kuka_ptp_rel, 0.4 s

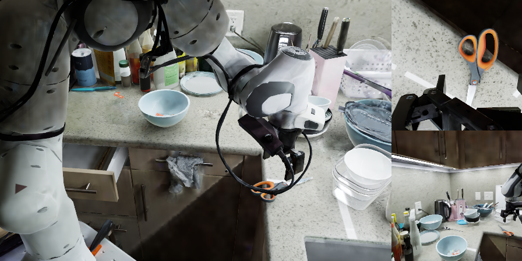R joints -36 15 6 -124 0 142 -3, 496 -279 105, 2 1 -100, 43 90 2, 85. Camera -208 -515 766, 65 47 -60, 58 -81 0

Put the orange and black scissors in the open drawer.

PTP_REL {A1 0.46, A2 -0.15, A3 0.26, A4 -0.85, A5 -1.30, A6 0.34, A7 -1.30}
